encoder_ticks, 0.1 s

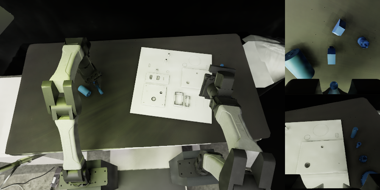R joints -13 72 38 -9 0 3, 317 -322 79, 71 -17 -68, -26 -96 -4, 39. L joints -4 139 123 -84 7 -33, 389 177 47, -18 -11 -98, 49 -87 1, 12. Camera -20 -8 877, 40 -2 -92, -9 -100 -1
1902,2870,2482,1948,2052,2081,39,2001,3629,3446,1094,2128,1674,12

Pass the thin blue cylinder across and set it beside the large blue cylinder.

1837,2920,2529,1928,2042,2060,39,2002,3648,3422,1118,2134,1676,0
